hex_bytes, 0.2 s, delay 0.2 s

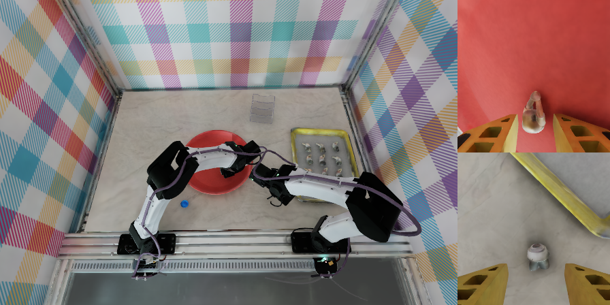R 183 890 356, 25 90 35, 69 9 -72, 44. L -45 922 489, -30 83 47, 27 55 -79, 27. Camera 946, -2 86 50, 100 2 0

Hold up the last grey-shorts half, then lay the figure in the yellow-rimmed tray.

80380180480B80A7FC851800800800800800800B6E
